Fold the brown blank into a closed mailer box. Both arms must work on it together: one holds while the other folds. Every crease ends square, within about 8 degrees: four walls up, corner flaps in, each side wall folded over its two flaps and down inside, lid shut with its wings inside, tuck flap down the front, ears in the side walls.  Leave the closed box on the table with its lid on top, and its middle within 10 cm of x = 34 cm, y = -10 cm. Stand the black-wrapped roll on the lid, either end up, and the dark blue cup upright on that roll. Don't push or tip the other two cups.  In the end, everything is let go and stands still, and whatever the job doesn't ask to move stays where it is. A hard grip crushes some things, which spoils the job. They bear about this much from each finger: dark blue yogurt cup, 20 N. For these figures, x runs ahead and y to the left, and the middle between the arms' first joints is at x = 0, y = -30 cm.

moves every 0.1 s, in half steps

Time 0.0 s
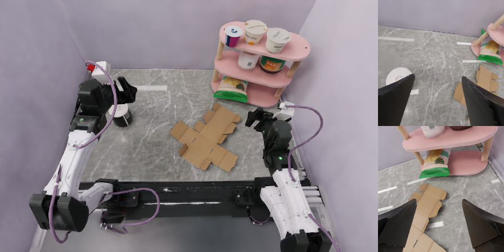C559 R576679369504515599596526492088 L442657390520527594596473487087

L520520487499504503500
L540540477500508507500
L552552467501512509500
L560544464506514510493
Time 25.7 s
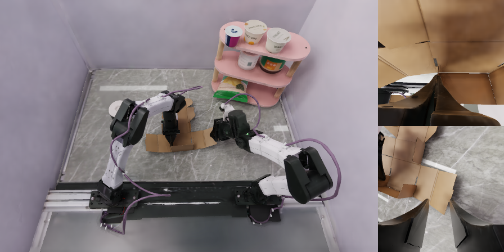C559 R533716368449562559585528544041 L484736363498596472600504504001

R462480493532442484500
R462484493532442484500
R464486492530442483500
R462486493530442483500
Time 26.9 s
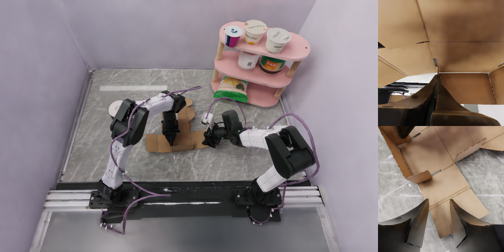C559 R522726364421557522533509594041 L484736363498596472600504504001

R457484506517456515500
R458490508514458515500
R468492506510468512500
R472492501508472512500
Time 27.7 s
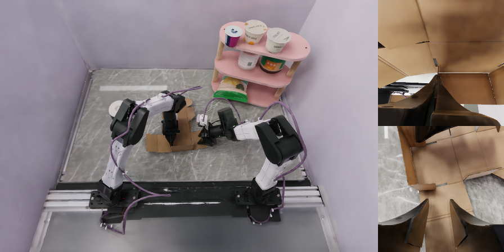C559 R515729366414551504507504600041 L484736363498596472600504504001

R480498494503476508500
R486494493500482507500
R488490493500486504500
R490488495499490506500
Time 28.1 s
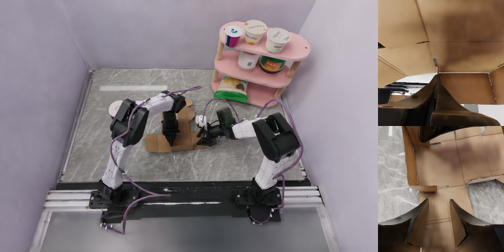C559 R514730366413550500501503600041 L484736363497596472600504504001

R491488496498492504500
R491488496498494504500
R491488496498494504500
R493490497498494504500
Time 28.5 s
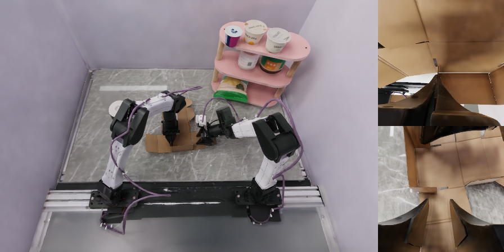C559 R514729366413549498499503600041 L484736362497596471600504504001

R495494496
R497498495
R500500496
hold
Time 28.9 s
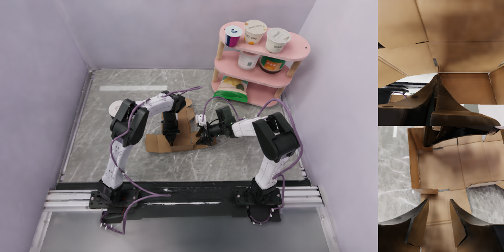C559 R513728365412548496497504600041 L484736362497596471600504504001

hold
hold
R497504499500498500500
R494508499501492502500
R494516499501494502500
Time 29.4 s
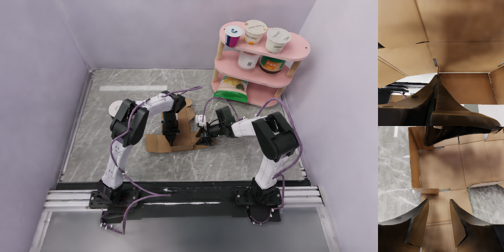C559 R513729365412548495496504600041 L484736362497596472600504504001

R496520500
R498524501
R498526504
R502526503
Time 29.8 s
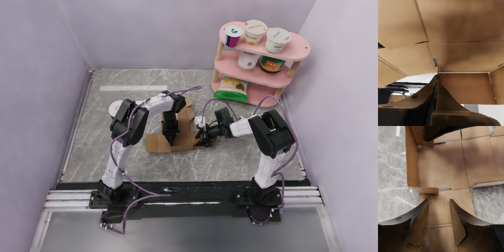C559 R513733365412547493495505600041 L484736362497596472600504504001

R506526501
R509520499 L500498500510500501499
R510520496 L501494497517500501499
R513520494 L501494497517500501499
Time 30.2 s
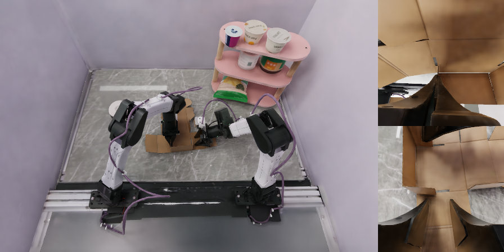C559 R512733366411545492493503600041 L484736362497597476600504504001

R513520494498502494500 L503496501513500501499
R513522494498504494500 L503500505507498500499
R515522493498504494500 L503504505
R515520493497504492500 L505502504502498499514
